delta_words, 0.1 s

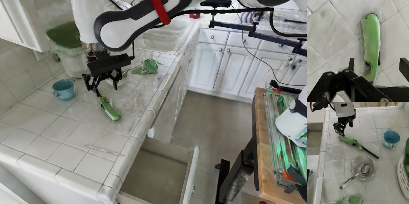R -188 426 547, 0 100 1, -83 0 -56, 74. Camera 537, 0 66 75, 100 0 0

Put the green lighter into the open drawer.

R left 8 down 12 away 6 tipnear 1 open 1
